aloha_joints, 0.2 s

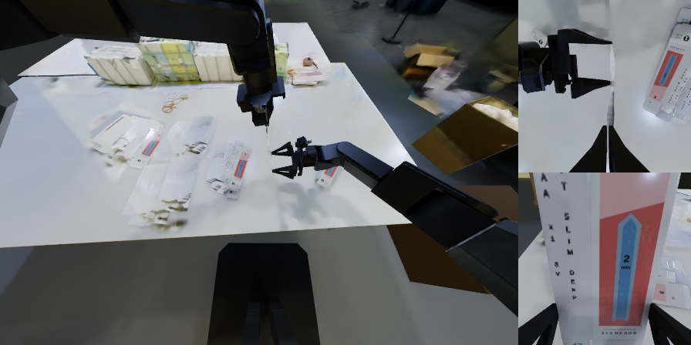R joints -35 30 53 -72 -27 56 -12, 515 -30 123, 1 98 -18, 100 -1 2, 74. L joints 100 -17 -99 98 -21 -68 30, 530 7 291, 0 -20 -98, 1 98 -20, 1. Torso joints 20. Base. Camera 217 25 555, 50 0 -86, 0 -100 0
[1.744, -0.293, -1.731, 1.704, -0.367, -1.191, 0.525, 0.01, -0.615, 0.526, 0.918, -1.265, -0.463, 0.985, -0.211, 0.74, 0.020, 0.000, 0.000, 0.000]

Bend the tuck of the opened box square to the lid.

[1.744, -0.293, -1.731, 1.704, -0.367, -1.191, 0.525, 0.00, -0.615, 0.526, 0.918, -1.265, -0.463, 0.985, -0.211, 0.68, 0.020, 0.000, 0.000, 0.000]
